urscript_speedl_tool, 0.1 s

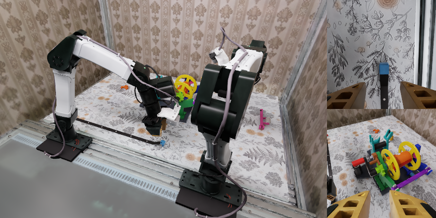R 161 327 660, -58 45 68, 76 0 65, 20. L -10 516 576, 28 95 -11, -39 1 -92, 39. Camera 598, 0 58 82, 100 0 0

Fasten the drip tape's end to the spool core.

speedl(in_tool([0.000, 0.000, 0.000, 0.00, 0.00, 0.00]), a=5) # right
rq_move(196) # right
speedl(in_tool([-0.004, 0.000, 0.027, 0.01, 0.02, 0.00]), a=5) # left
rq_move(147) # left
